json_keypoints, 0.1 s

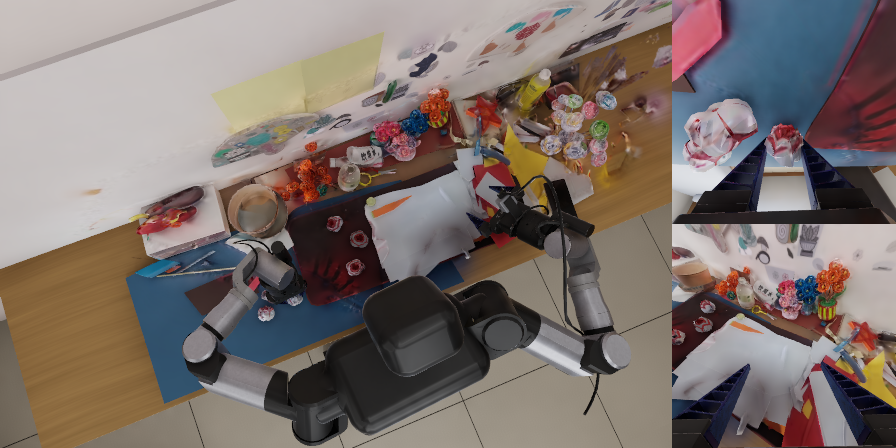R 246 -426 170, 76 29 -59, 38 -93 3, 103. L 239 193 18, -27 -3 -96, 1 -100 2, 46. Camera 165 83 1488, 15 -8 -99, -44 -90 0
{"right": {"points": [155.4, -460.4, 240.2, 222.9, -368.7, 167.9, 269.6, -482.8, 171.8]}, "left": {"points": [270.6, 195.9, 133.1, 239.0, 159.8, 18.3, 238.1, 225.3, 16.7]}}

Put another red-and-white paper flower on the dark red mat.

{"left": {"points": [271.2, 196.3, 141.5, 239.5, 161.1, 26.7, 238.5, 224.8, 25.1]}}
